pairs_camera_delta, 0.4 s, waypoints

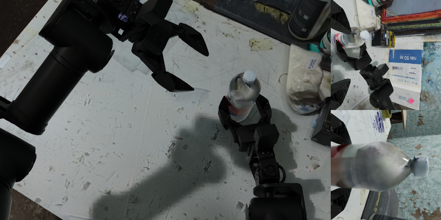R 201 -43 1118, -16 -82 55, 99 -16 6, 77. L 81 -80 899, 79 49 38, -38 86 -33, 87. Camera 1113, 0 -36 -93

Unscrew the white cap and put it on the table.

R: position x=-6 y=+43 z=-28 rotation rx=+0.1 ry=-2.6 rz=-6.4 grip=-41 | L: position x=+31 y=+19 z=+14 rotation rx=-0.2 ry=-0.1 rz=+0.0 grip=-6
